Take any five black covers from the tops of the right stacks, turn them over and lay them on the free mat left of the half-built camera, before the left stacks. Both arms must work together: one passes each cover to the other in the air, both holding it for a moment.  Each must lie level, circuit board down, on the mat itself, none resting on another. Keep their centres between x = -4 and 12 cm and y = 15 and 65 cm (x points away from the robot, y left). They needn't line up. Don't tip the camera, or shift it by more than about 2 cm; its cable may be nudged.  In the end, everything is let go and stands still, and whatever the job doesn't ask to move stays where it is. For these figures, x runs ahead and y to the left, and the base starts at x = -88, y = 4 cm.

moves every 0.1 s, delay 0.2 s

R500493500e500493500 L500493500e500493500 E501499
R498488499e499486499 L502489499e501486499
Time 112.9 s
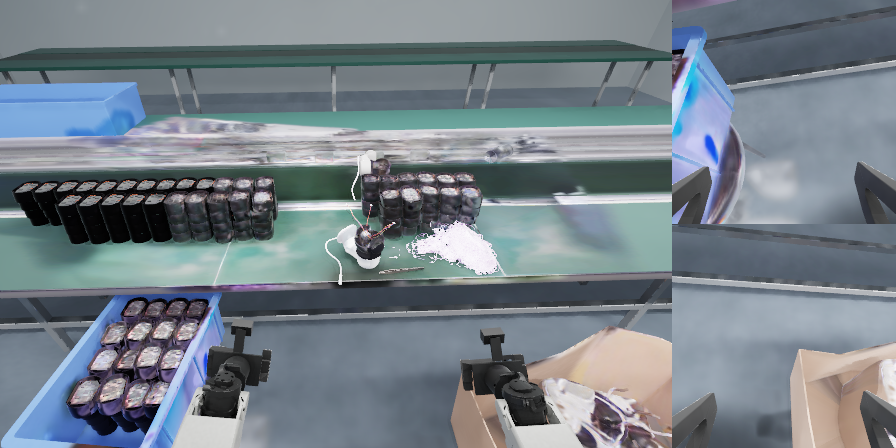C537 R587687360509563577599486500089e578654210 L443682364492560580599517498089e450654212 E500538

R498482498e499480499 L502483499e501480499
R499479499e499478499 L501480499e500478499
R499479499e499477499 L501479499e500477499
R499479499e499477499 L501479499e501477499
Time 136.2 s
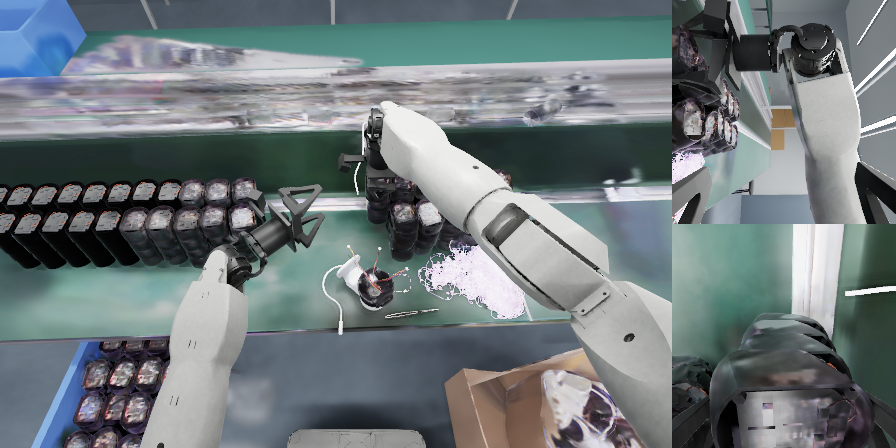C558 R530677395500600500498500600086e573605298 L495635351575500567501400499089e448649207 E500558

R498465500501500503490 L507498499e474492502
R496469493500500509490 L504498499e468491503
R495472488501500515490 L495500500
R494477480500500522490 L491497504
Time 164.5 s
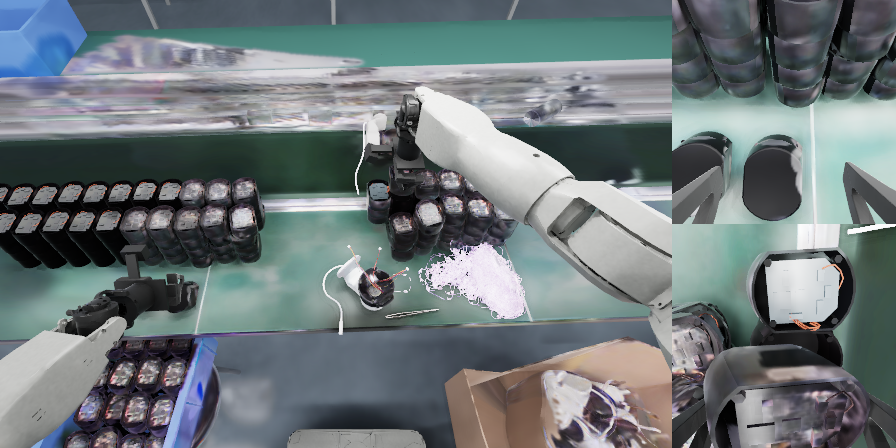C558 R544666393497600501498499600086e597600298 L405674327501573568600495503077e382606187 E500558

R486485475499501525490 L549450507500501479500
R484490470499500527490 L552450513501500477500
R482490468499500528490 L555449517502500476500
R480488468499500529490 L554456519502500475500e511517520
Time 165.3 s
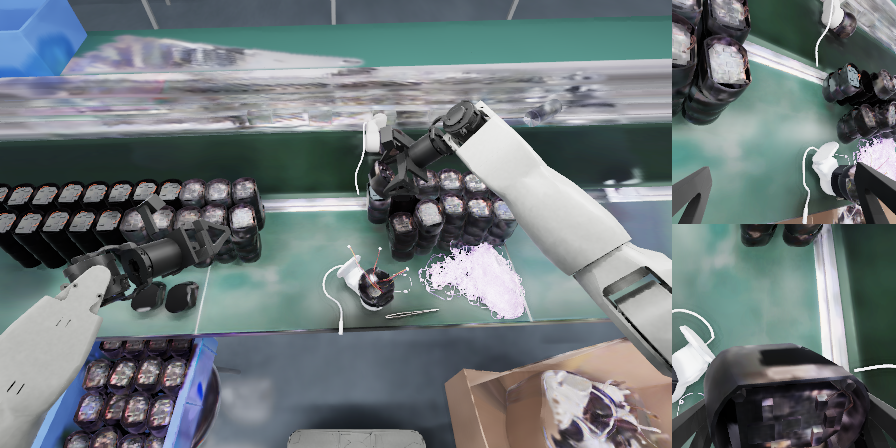C558 R528649376430572501500498600086e611617278 L445640334545559567579439501088e391617193 E500558

R475485468499500530490 L554493520501499475500e534529518
R474485468500499529490 L552493521502499475500e537528518
R475486471500499527490 L552493520501500475500
R480487476499500523490 L549494520501499475500
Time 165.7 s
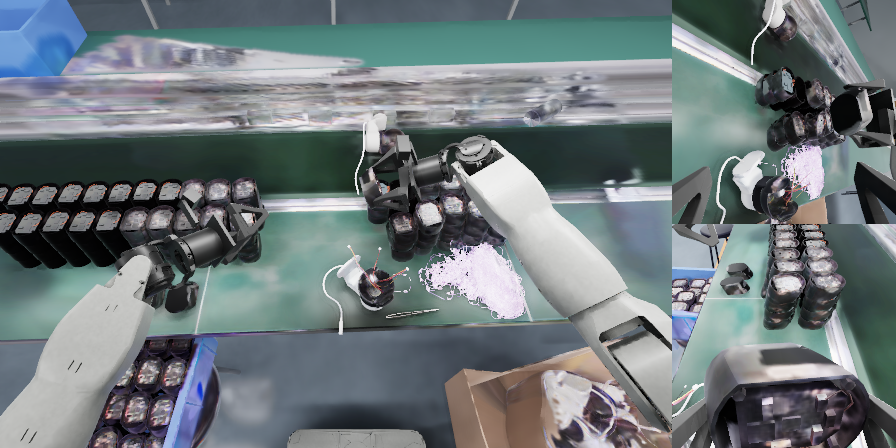C558 R521643365407537501500499600086e609629264 L467638340563540567554416500088e403629200 E500558

R483488480499500520490 L549493520501499476500
R489488487500500514490 L545496516500499479500
R493490492501500510490 L539496516500499481500
R497491496501500505490 L531495513500499484500
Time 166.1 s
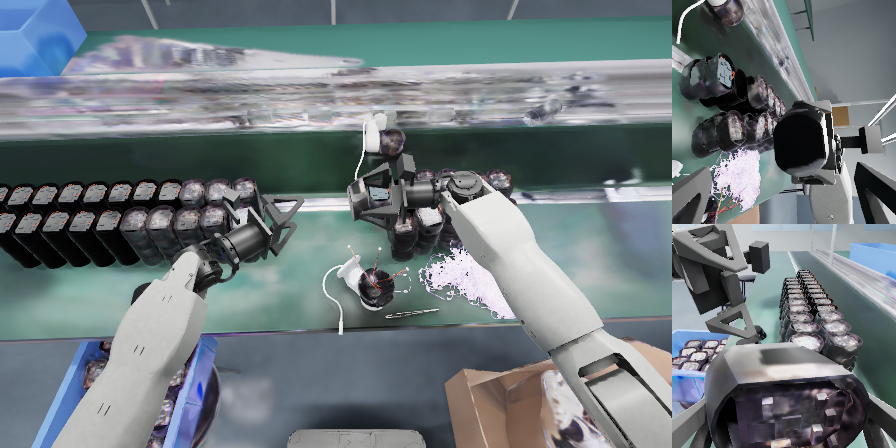C558 R513640356400508500500500600086e603637254 L486637346572518567524403499088e419639205 E500558

R500493499 L524496512500499487500
R501494500 L517496508501499491500
R502494501 L510497507500499494500
R502495501 L505497504
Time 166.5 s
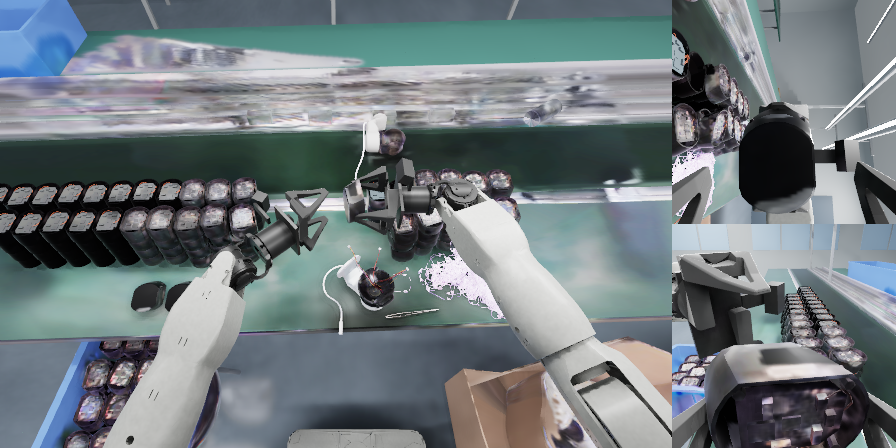C558 R511639354400502500500500600086e600638252 L499636350574502567504400499088e431645209 E500558

R502495501 L502498503
R502495501 L500498502
R501495501 L500498502
R501496500 L500498502
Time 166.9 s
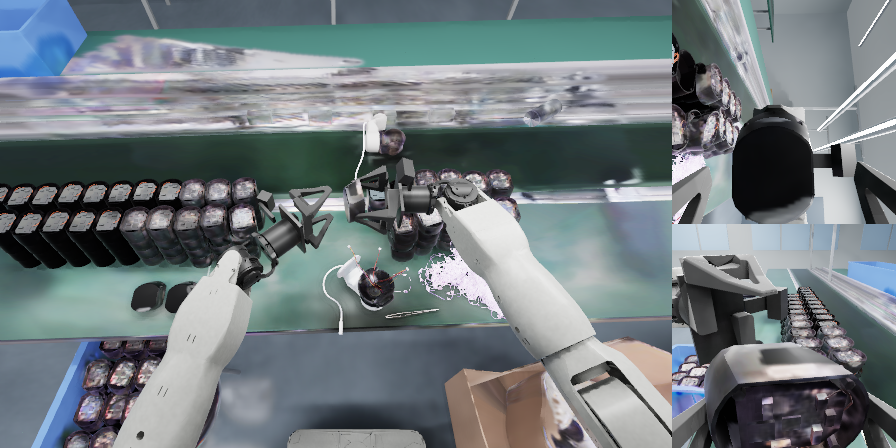C558 R511638354400501500500500600086e600638252 L500636351574500567501400499088e433645210 E500558

R501497500 L500498502
R500498500 L500498501
L500498500
hold
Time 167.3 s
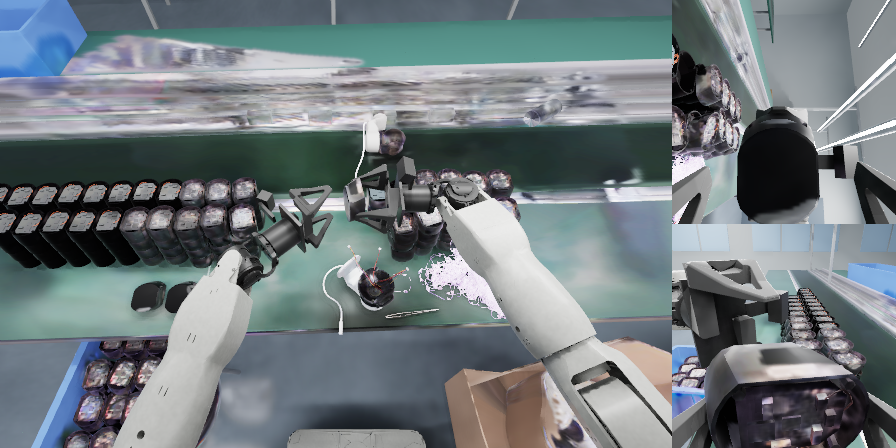C558 R511638354400501500500499600086e600638252 L500636352574500567501400499088e433645210 E500558

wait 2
L504499501
L509500502
L517501504
L522502506
L523502507501501501500
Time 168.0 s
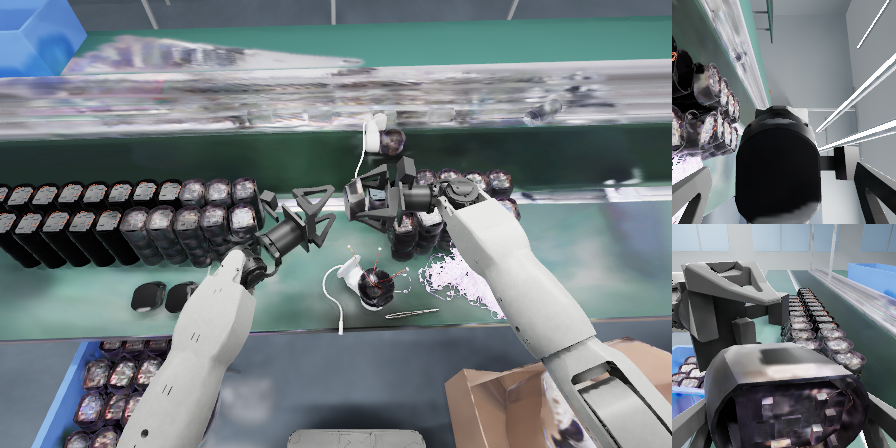C558 R511638354400501500500499600086e600638252 L503637352574500567500400499088e435646211 E500558

L521501507
L512499505
L507498504
L503499502500499500460
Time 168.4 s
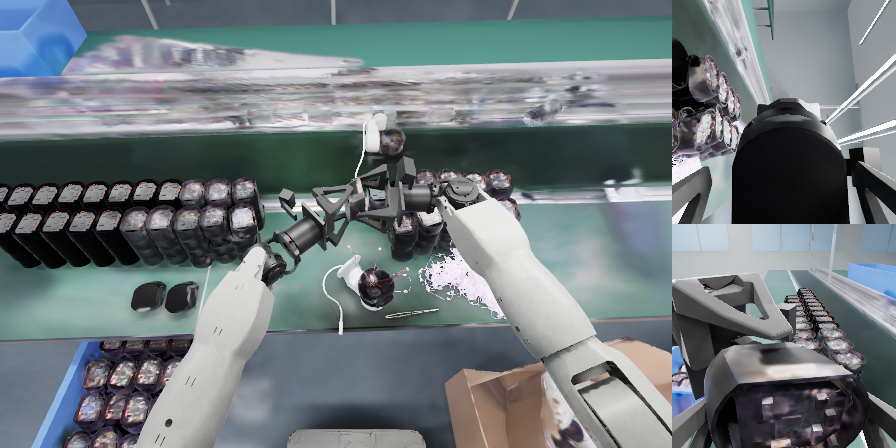C558 R511638354400501500500499600086e600638252 L511638354575500567501400499088e439647214 E500558

L500499501500500500460
L500499500500500500465
L499500500500500501480
R501498500 L499500500500500501480
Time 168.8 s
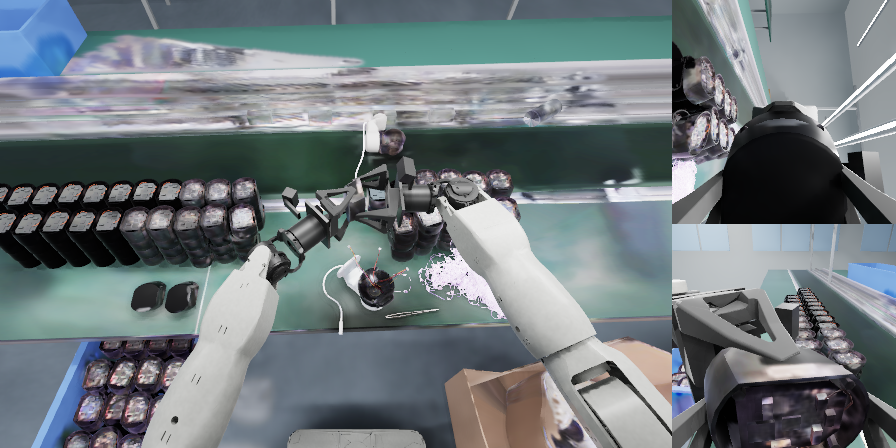C558 R511638354400501500500499600086e600638252 L512638355574499567500400499061e441647214 E500558

R500498500 L500500499500500501480
R500498500
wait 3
R500498500500500501514
R500498500500500501505
hold
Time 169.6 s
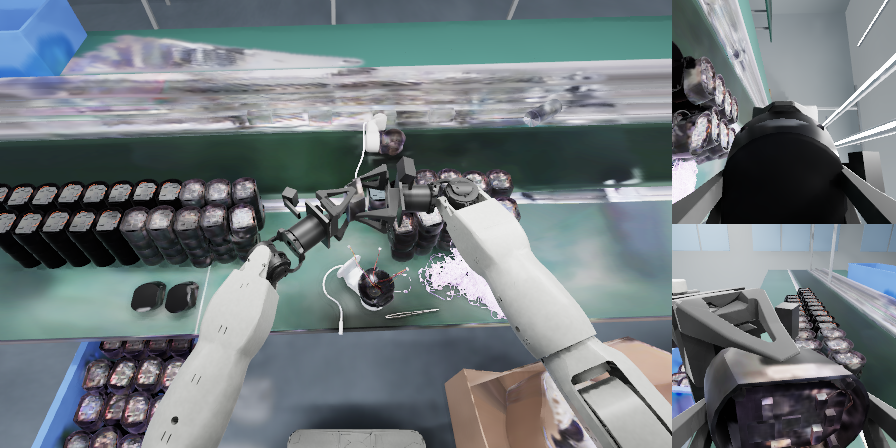C558 R511638354400501500500499600086e600638252 L512638355574499567500400498060e441647214 E500558

L500497500
L500497500
L500497500
R503500500 L496498500
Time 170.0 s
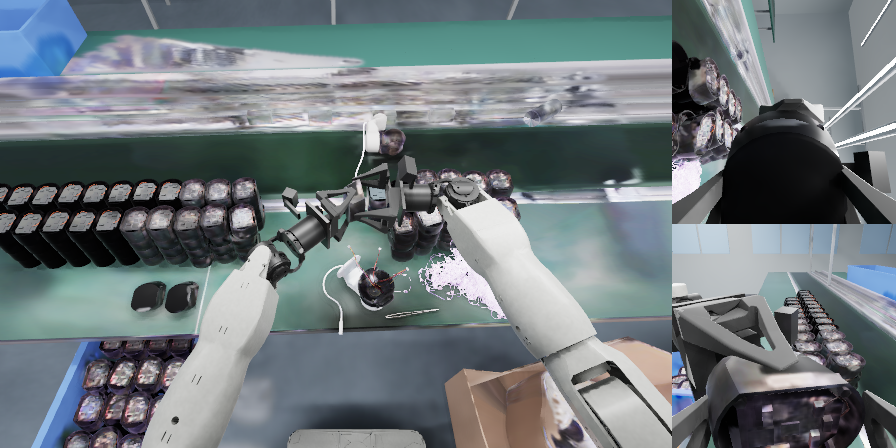C558 R512637354400500500500500600089e600638252 L512639355574501567502400499060e441647214 E500558

R506499500 L493498500
R514499500 L485499499500500501490
R519499500 L477500498500500503490
R524500501500500498500 L464502495500500509490
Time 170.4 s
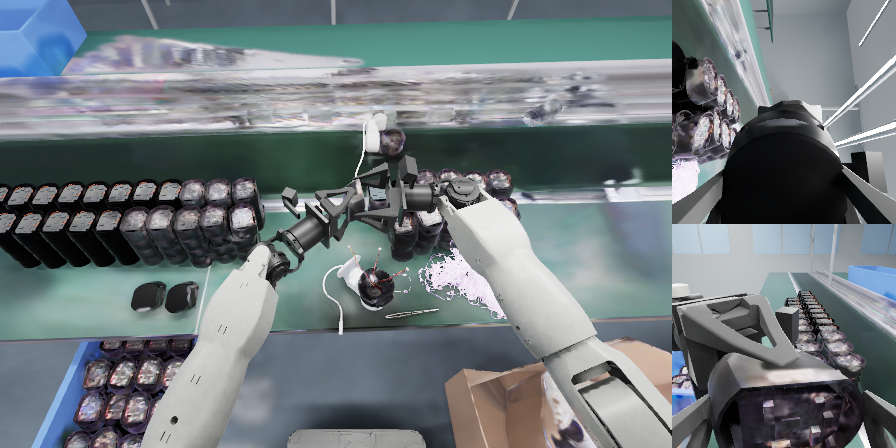C558 R512637354400500500500499600089e601638252 L511638355574500567501400499060e439647214 E500558

R525502501 L457502491500500514490
R525504502501500494500 L451502486500500520490e462485485
R524506503501499490500 L448504483500500525490e458482483
R523509505502498485500 L449505480500500527490
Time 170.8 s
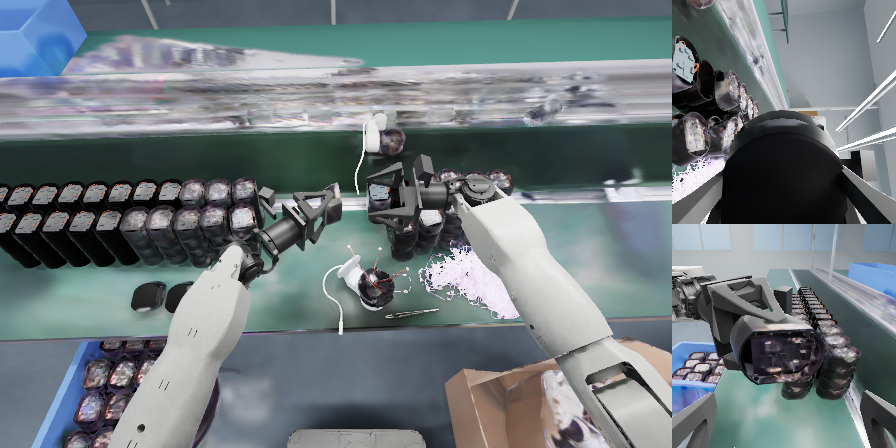C558 R520637355400502499499499600089e605637252 L497639353573510567515401499060e429644211 E500558

R521510508503498482500 L449506478499500529490
R521510510504497479500 L448512478499500530490
R523511510504497477500 L447515479500500530490
R524511511504497476500 L448526478499500530490
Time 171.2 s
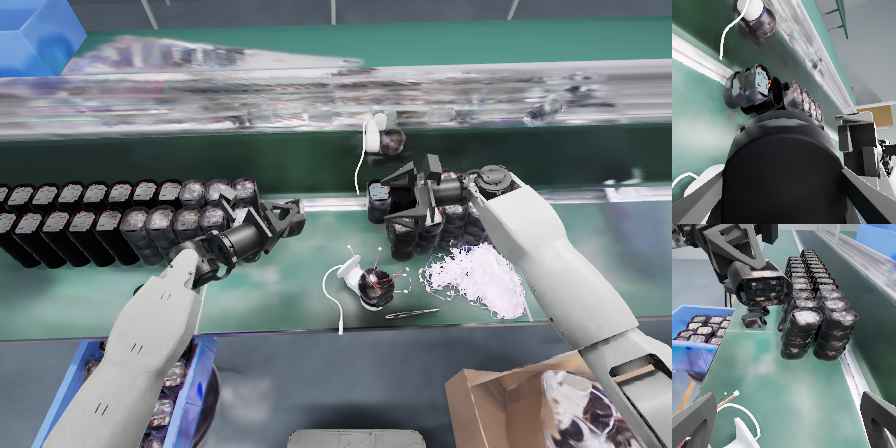C558 R529643356403523497497497600089e613632255 L477642346563537568551414500060e413636205 E500558

R525511511504497475500 L448534477499500530490
R525512512504497475500 L447542478499500529490
R525511512505497476500 L446547479498500529490
R525510512505497476500 L448550480498499528490
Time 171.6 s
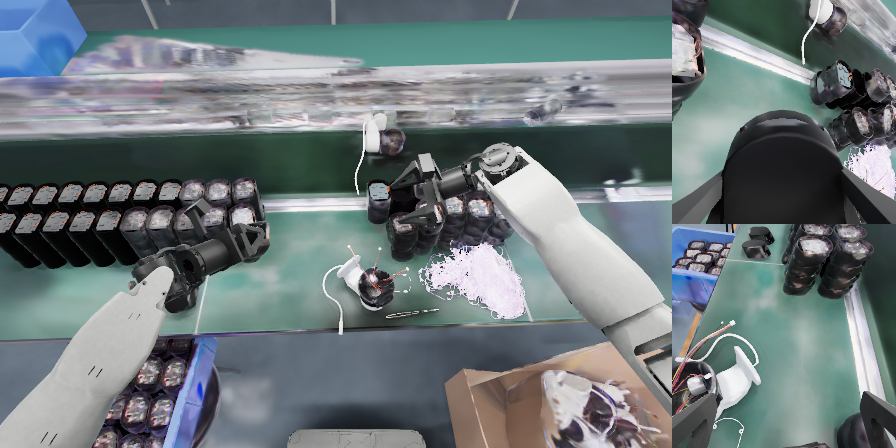C558 R537650359416554495490494599089e620625262 L456653338542559568581442500060e398625199 E500558

R524511511504497476500 L449553480499499528490
R523510512504497476500 L455551482499499524490
R524510513504497476500 L460549484499499521490e498495493
R524510513504497476500 L468544489499499516490e504502495
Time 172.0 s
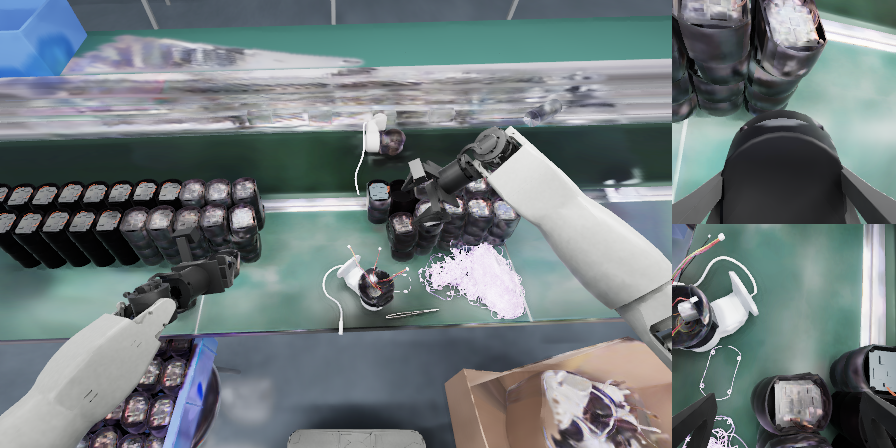C558 R545657363440580495483494598089e625617268 L437672331516571568597477502060e390617194 E500558

R525510513504498476500 L475541492500499513490
R522509511504498478500 L486535496500499507490
R520508511503498480500 L493531499500499504490
R517506510503498483500 L496523503
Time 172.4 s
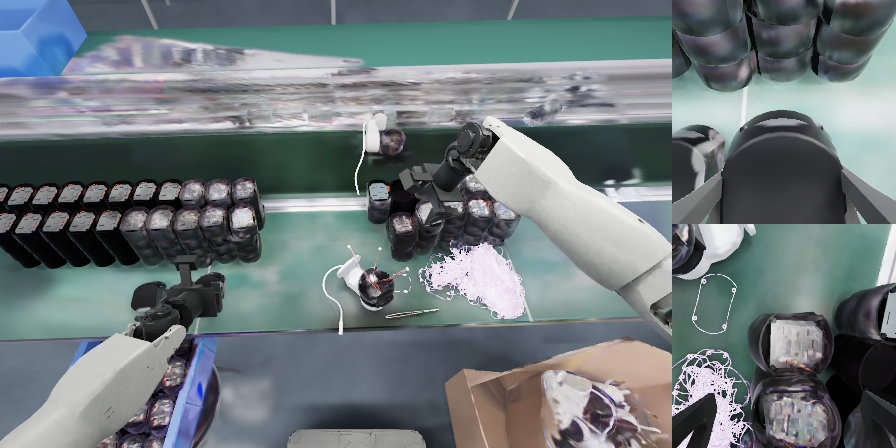C558 R554663366470595497476495597089e625611275 L425692326499574567600499502060e390617192 E500558

R515505509503499486500 L497516506
R509502506502499490500 L498511505
R507502505501499492500e500487510 L499508504
R504501504501500495500e502487509 L499503504
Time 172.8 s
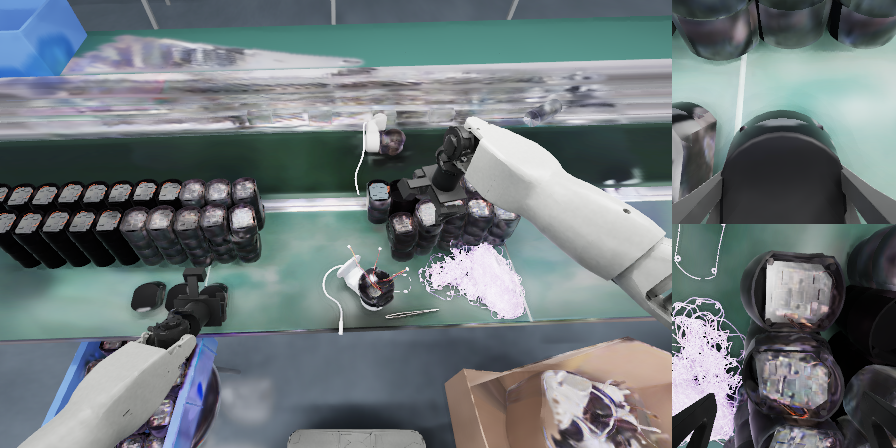C558 R561667369493600500473498596089e624607279 L424702325498575566600501503060e393620193 E500558

R505496505501500497500 L500500503
R504494505 L499499503
R504497503 L499499502
R503499501 L499499502
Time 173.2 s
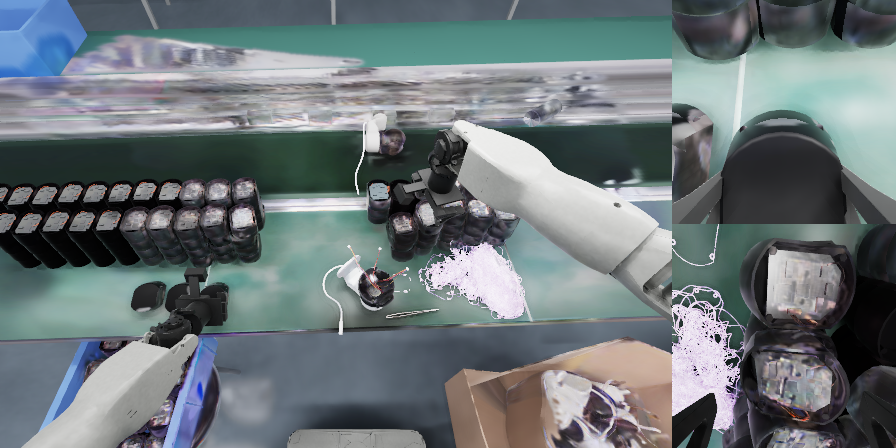C558 R561668369499600501471499596089e624605282 L424704326497574567600501503060e394621194 E500558

R503499501
R502499500
hold
hold
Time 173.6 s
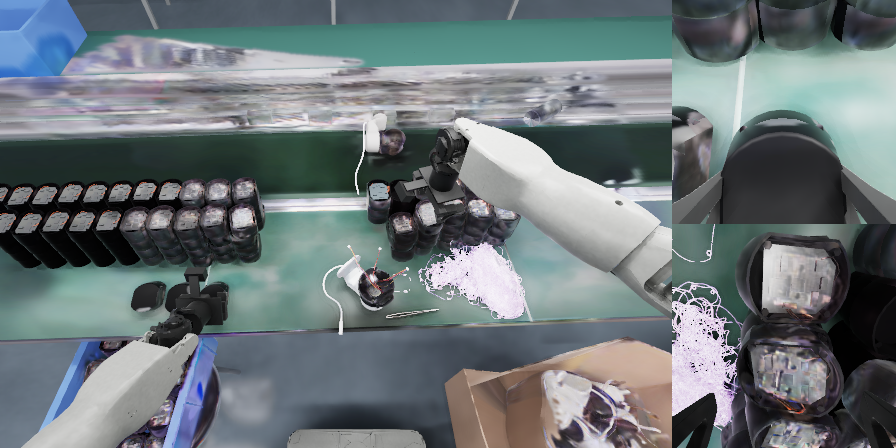C558 R561668370500600501471499596089e624604282 L424704326498574567600501503060e394621194 E500558

hold
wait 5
R500500500 L500498499500500500516
R500502499 L500498500500500500516
R499507499 L500499500500500500514
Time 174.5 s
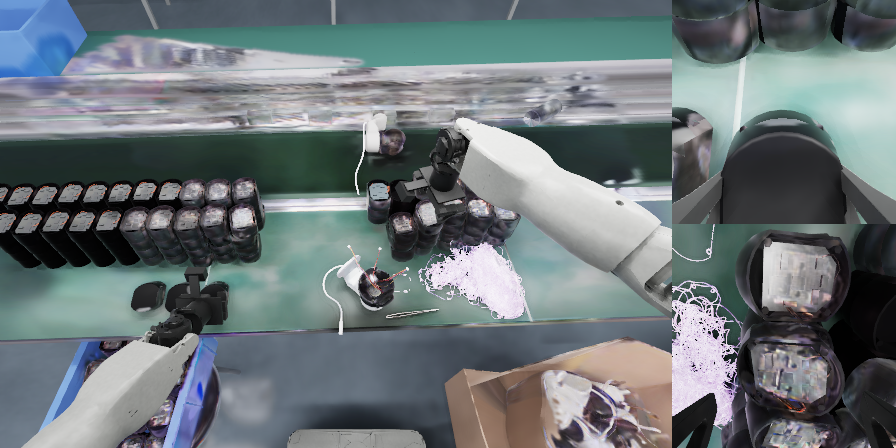C558 R562668370500600501472499596089e624604282 L424704327497574567600501503061e394621194 E500558

R499512499
R499517498 L501498500
R498519497e497501500 L501497500
R497518497e497501500 L500498500
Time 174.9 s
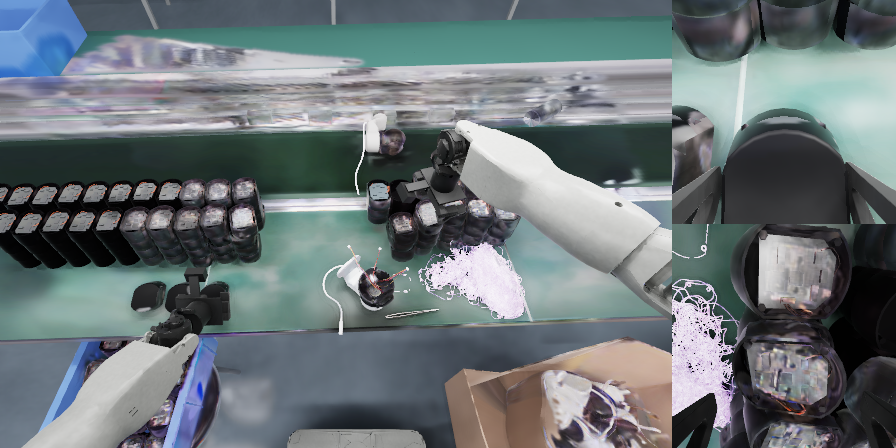C558 R563670371500600502473498596089e624605282 L423704326497574567600501503074e394621194 E500558

R498515498
R499510500 L500498500
R498508499 L501498500
R498504499
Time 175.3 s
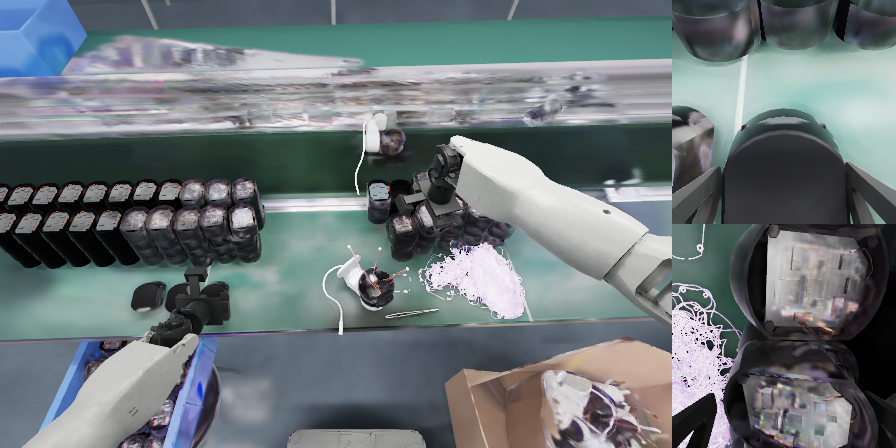C558 R563678369500600501472500596089e623606281 L423704326497574567600501503074e394621194 E500558

R498501500
R498500499500500500479
R497500500500500500479
R498500500500500500483
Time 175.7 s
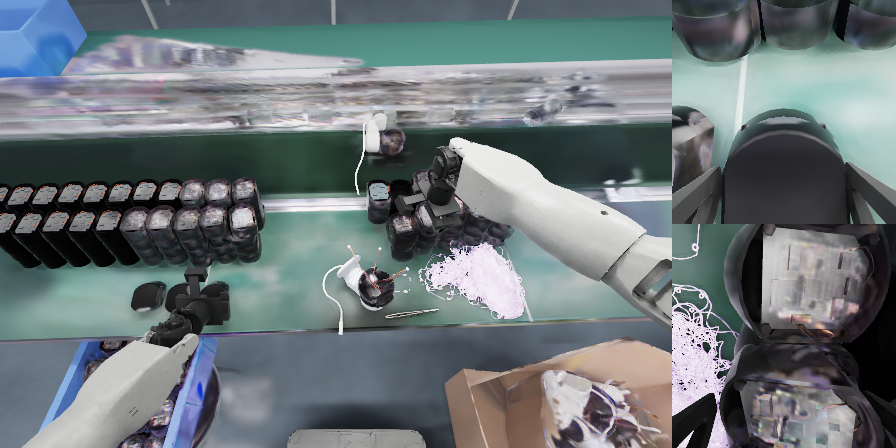C558 R563679369500600501472499596087e623607281 L423704326497574567600501503074e394621194 E500558

R498499500500500500483
R499499500500500500483
hold
hold
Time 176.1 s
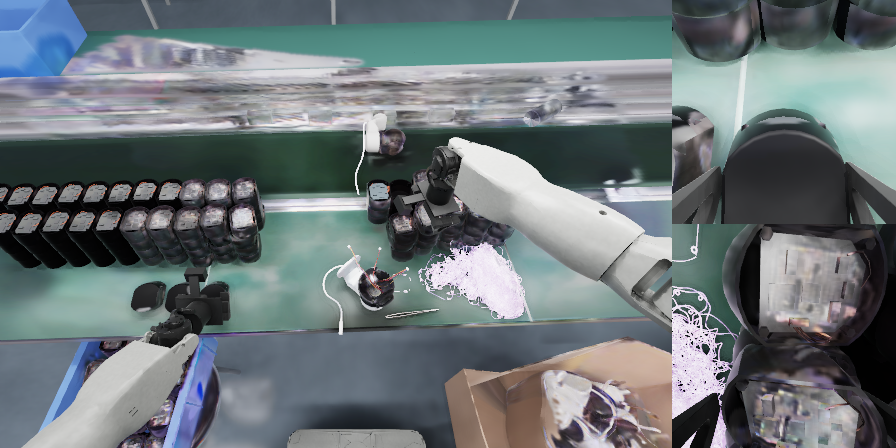C558 R562679369500600501472499596086e623607281 L423704326497574567600501503074e394621194 E500558

L500498501
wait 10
R500497500 L500495499
R500495500 L499492499
R500489499 L500479499
R501483500 L499469497
R500476500 L499455498
R503470502 L500450497
R501465503501501501490 L507447498500501496500
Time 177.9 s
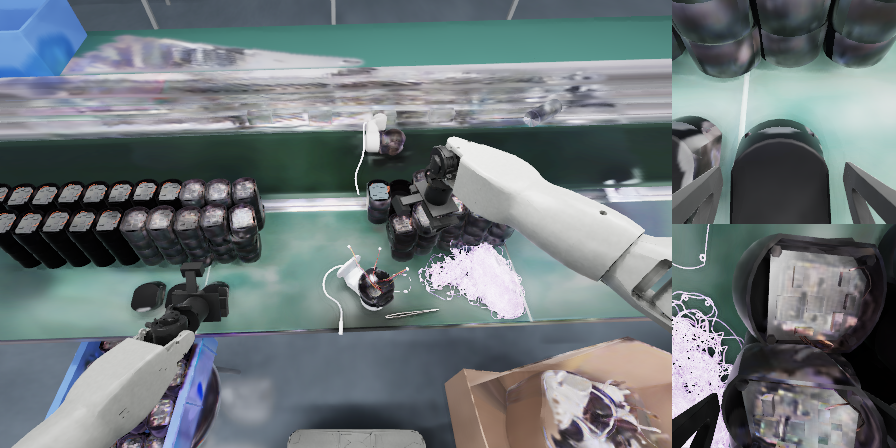C558 R561677368500600500471500596086e623606281 L424695327497574568600500504075e392619193 E500558

R498464502501501503490 L514448499500501492500
R490468499500501509490 L526448503500501486515e503500493
R485473496498502514490 L535448506499502482515e510509496
R479478493497503521490e510500491 L545448510500501475509
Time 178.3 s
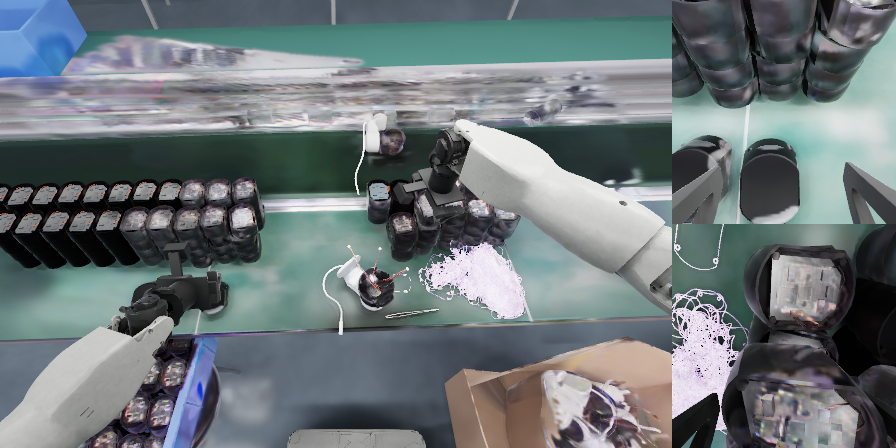C558 R559666368496600500472499596086e626604282 L427674327503573568600493503077e388614191 E500558

R474484490496503525490e508507486 L552448513500501472500
R473485488496503526490 L553448517501501471500
R470486487496504528490 L551448520502500471500e519520519
R466486485495504529490 L550457520502500471500e520519520
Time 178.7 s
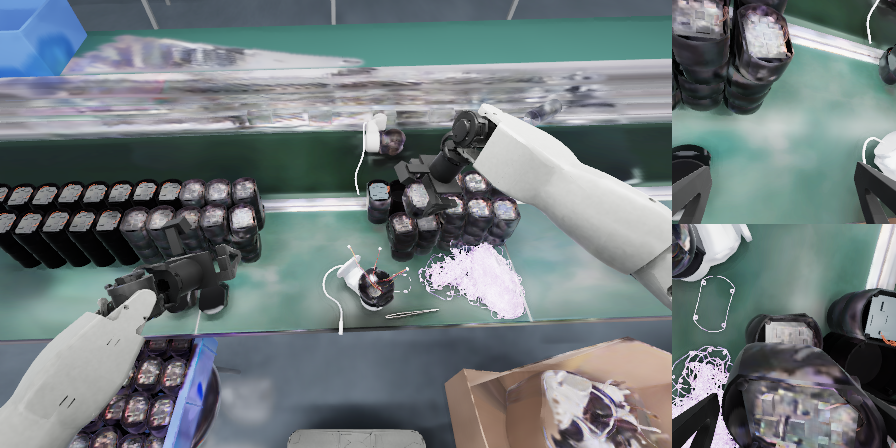C558 R550656367466594498478494597086e628605278 L445655331529569566591459502088e393620192 E500558

R467488485494503529490 L549465520502500472500
R464487485495503529490 L551477521502500471500
R463486486495503530490 L552487520501500470500
R464486486495503529490 L550494520500500471500e540525516
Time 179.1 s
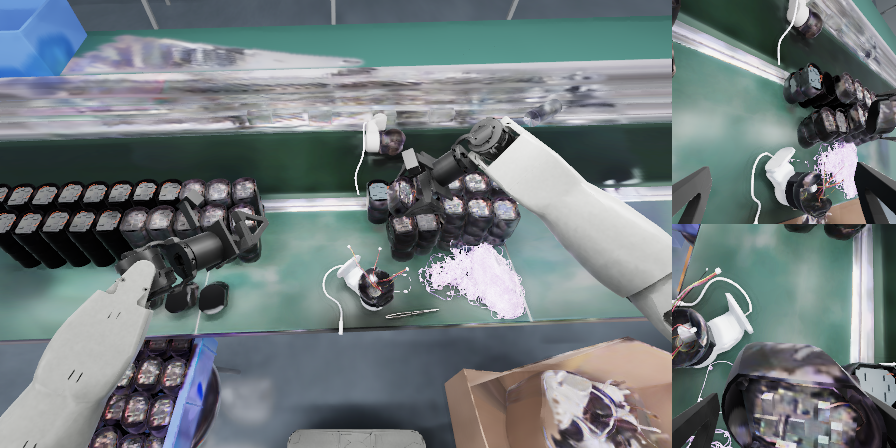C558 R537649363431572496486492599085e627614271 L465639338554550567568427500088e403629199 E500558

R464486486495503529490 L548494521500500471500e541523516
R465486487495503528490 L545495520500500473500
R467486488496503527490 L541496519500499475500
R472488490496503523490 L534495516500499479500
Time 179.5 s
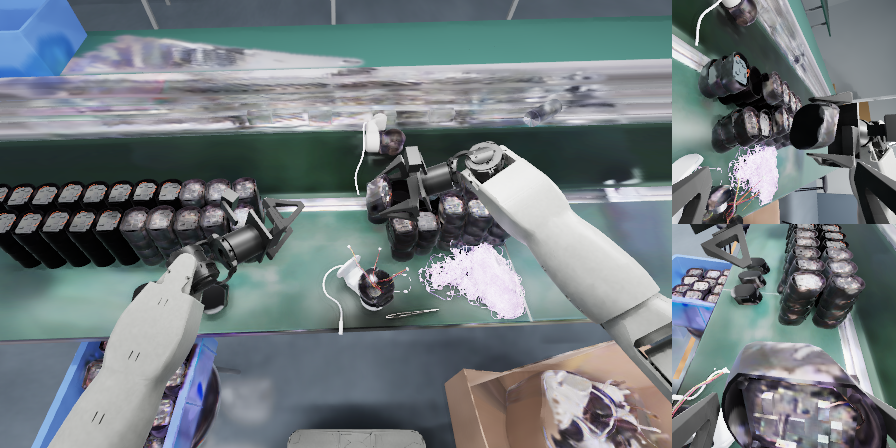C558 R524642359407538496494494600085e620624263 L485638344571524566533406499088e418639204 E500558

R476489491497502519490 L530497513500500483500
R483492494498502514490 L520496510501500488500
R489491497499502510490e483509491 L513497507500499492500
R495493499499501506490 L505496504500499496500
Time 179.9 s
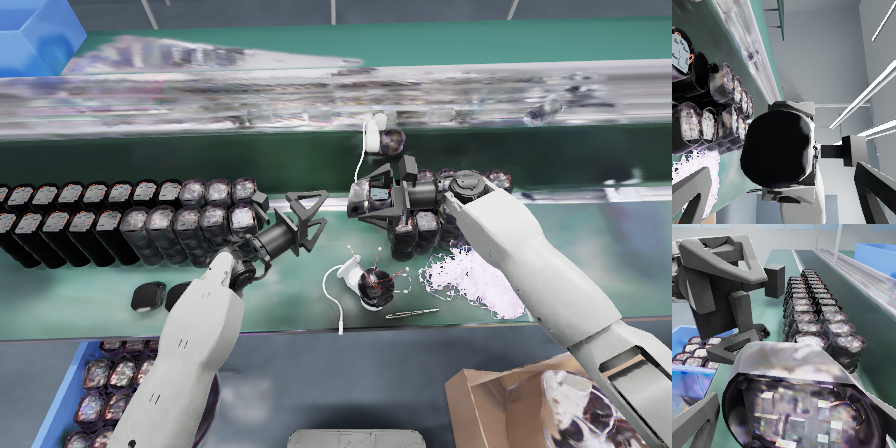C558 R513639354400508498498498600085e610633256 L499637350575504566506400499088e432645208 E500558

R498496499 L502497502
R499497500 L500498502
R500496500 L500498502
R501496500 L499497502
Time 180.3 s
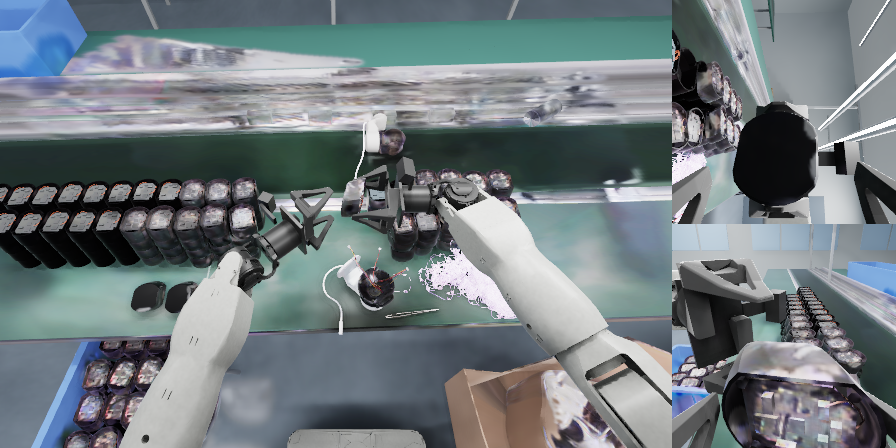C558 R511638354400501500500500600085e606636254 L501637351574500567501400499088e436646209 E500558

R500496500 L500497501
R501497501 L500498500
R501497501
R501498500
R500498500
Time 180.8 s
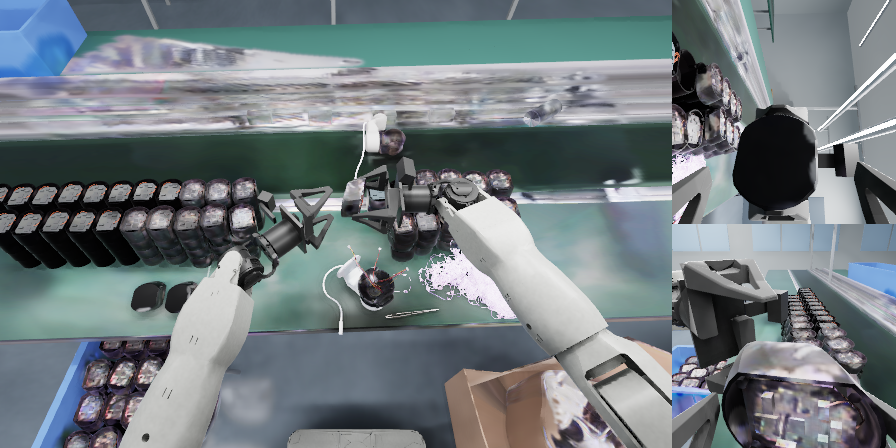C558 R511638354400501500500500600085e606636254 L501636351574500567501400499088e436646209 E500558

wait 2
L505499501
L509500503
L518500505
L524501507
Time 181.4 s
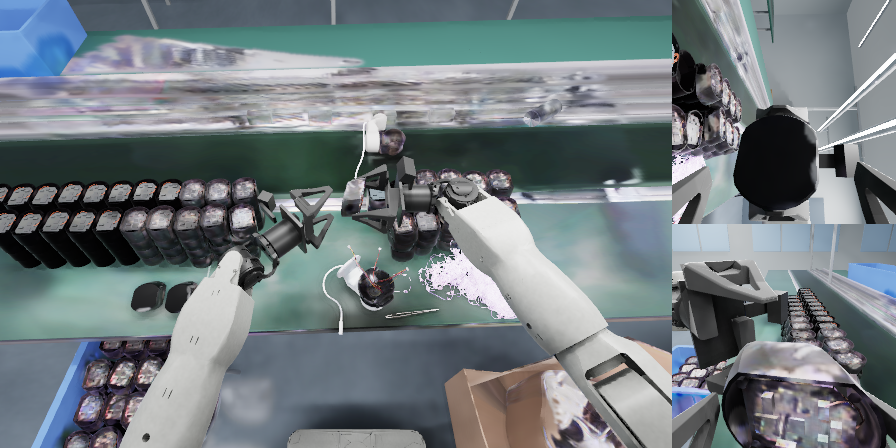C558 R511638354400501500500500600085e606635254 L502636352574500567501400499088e437647210 E500558

L524501507
L521500507
L513500505
L508499503
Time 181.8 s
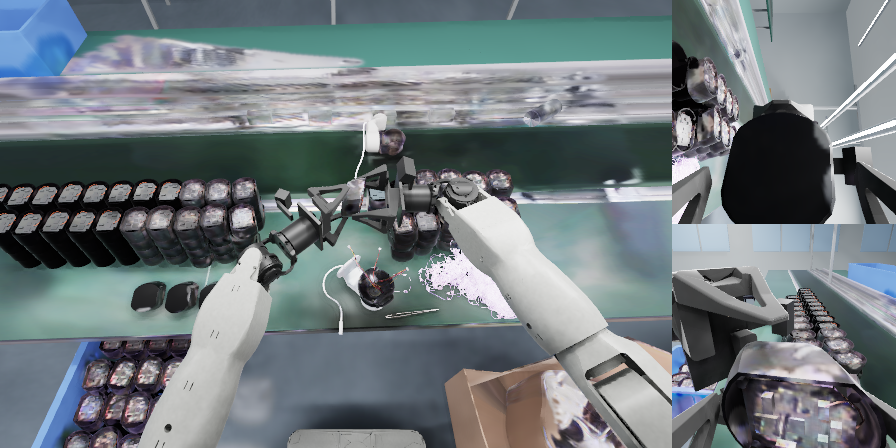C558 R511638354400501500500500600085e606635254 L510637354574500567500400499088e441648212 E500558

L504500501500501500460
L502501501500501500460
L500500501500500500464
L500499500500500500479
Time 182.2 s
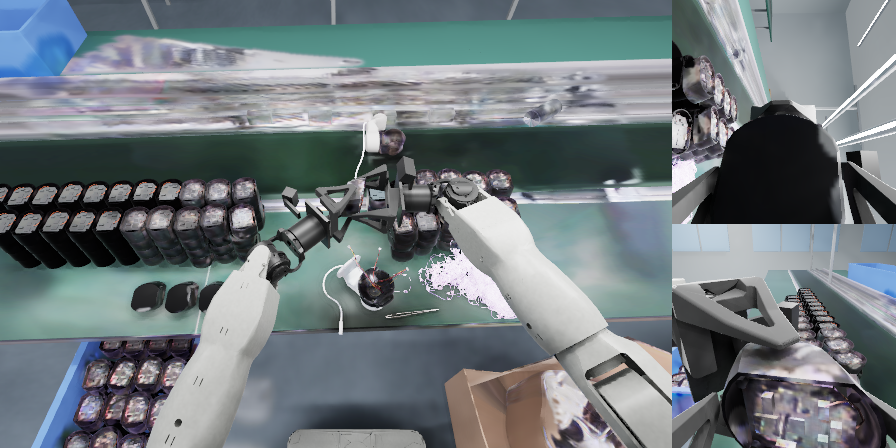C558 R511638354400501500500500600085e606635254 L512637355574499567500400499069e443648214 E500558

L501499500500500500479
L501499499500500500479
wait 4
R500499500500500500514
R500499500500500500505
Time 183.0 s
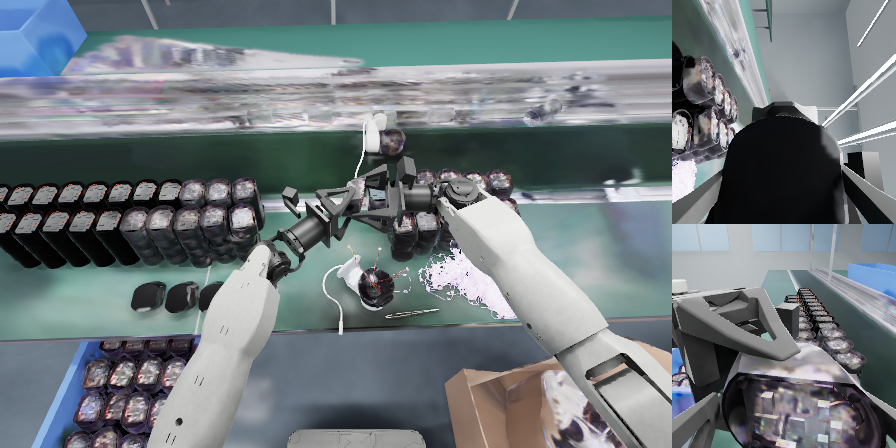C558 R511638354400501500500500600085e606635254 L512637355574499567500400499062e443648214 E500558

hold
hold
hold
hold
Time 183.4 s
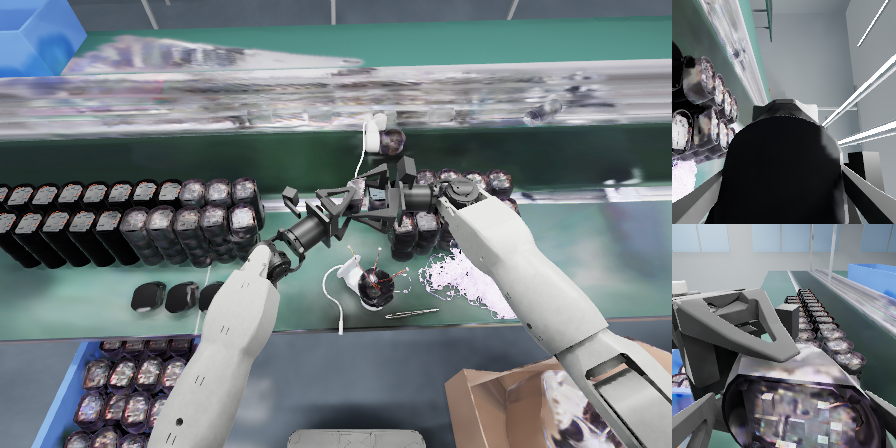C558 R511637354400501500500500600089e607635254 L512638355574499567500400499062e443648214 E500558

R503499500 L496499500
R507499500 L493499500
R514499500 L485499499500500502490
R520498501 L478500497500500504490
R524499502501500498500 L465502494500500511490
R524501502 L459502489500500517490
R525505506500500493500 L455504484500500524490
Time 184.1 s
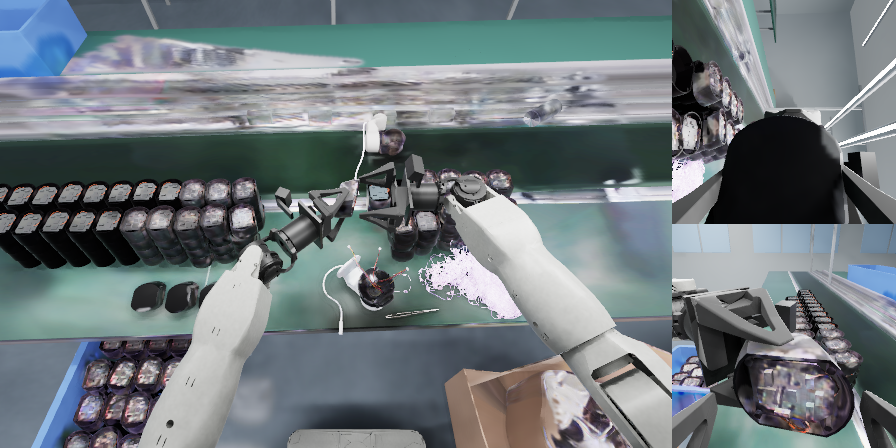C558 R516637355400501500500499600089e609635254 L507638355574503567504400499062e439647213 E500558

R525507512500500489500 L453506481500500529490
R526511518501500482500 L455511478500501531490
R524510524502500479500 L457514477500500532490
R525510528502500476500 L457526477499500532490e461477483
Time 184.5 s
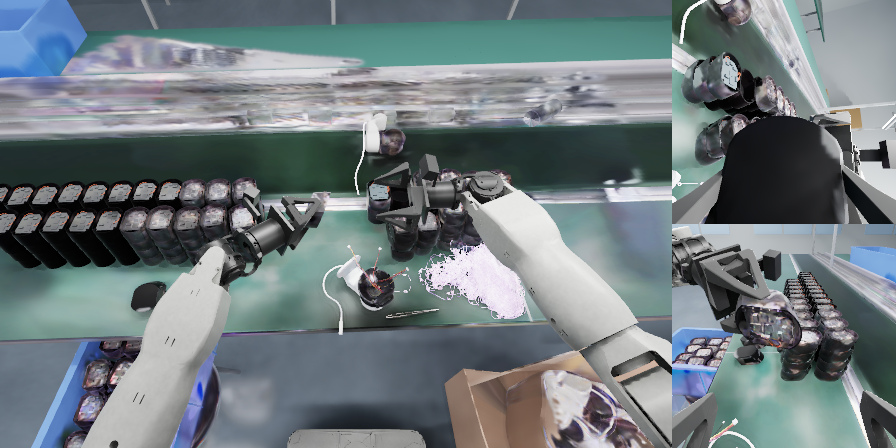C558 R525640357401512499499499600089e615631256 L490641349568528568538407500062e423641208 E500558

R526512530501500474500 L458532477499500532490
R527513530501500473500 L457542477499500532490
R528511532502500474500 L457547477499500532490
R527511531502499474500 L458551476499500531490
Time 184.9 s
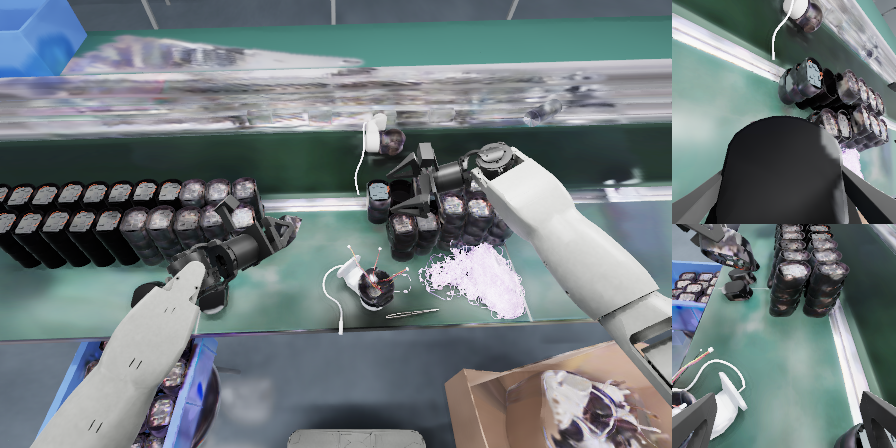C558 R534647366411545499498498600089e620622266 L472652341548555568575434501062e408633203 E500558

R526511531501500474500 L458551478499500531490
R525510531501500474500 L461550481499500528490
R525509532502500474500 L464549483499499525490e497494491
R523509532502500474500 L471545488500499519490e503500492
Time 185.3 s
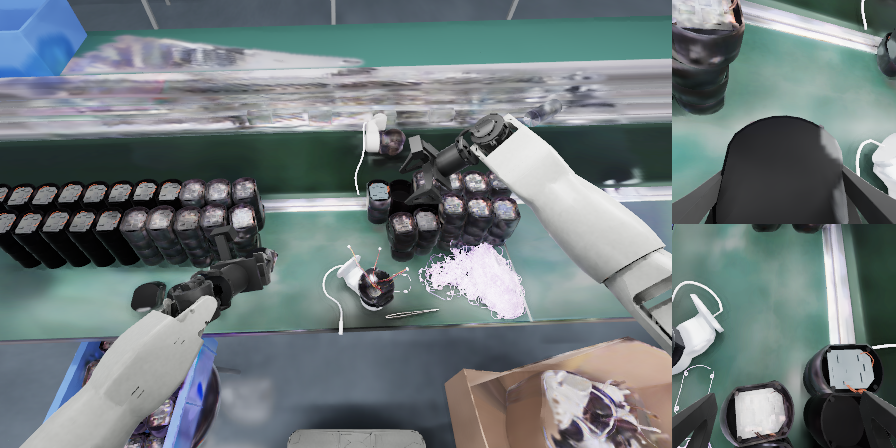C558 R545655377434575499496498600089e620612277 L457672332520571568596472501062e399626198 E500558

R520509531502499475500 L480543489500499514490
R519508529501499476500 L489538493499499508490
R518507527501500477500 L492532497500499505490
R515505524501500481500 L496524502
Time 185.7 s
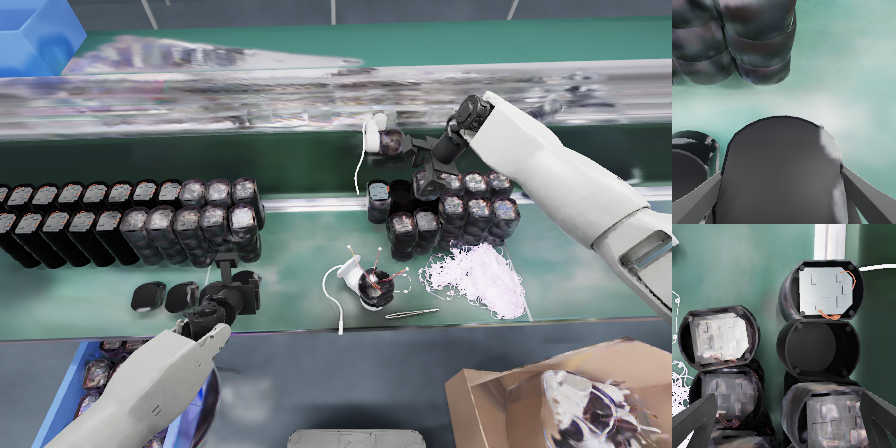C558 R555662388466594500495498600089e615603288 L447691327501574567600497502062e399626196 E500558

R513505521501500483500 L497517505
R510503516501500487500 L499511505
R506502512501500490500 L499508504
R503500508500500494500 L499503503
